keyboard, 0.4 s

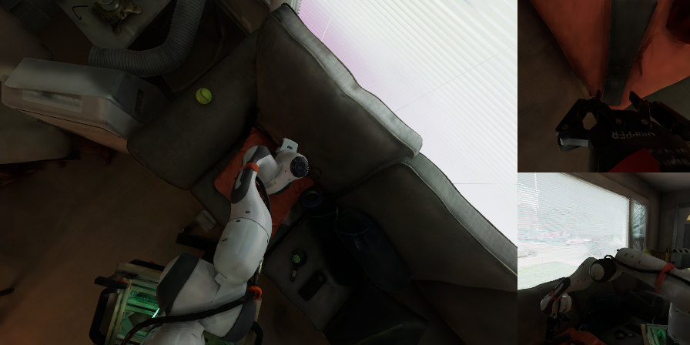R 52 969 141, -23 95 22, -91 -12 -40, 71. Camera 1133, 0 100 7, 100 0 0

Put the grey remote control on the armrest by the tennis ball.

> a2 f9 w2 x1
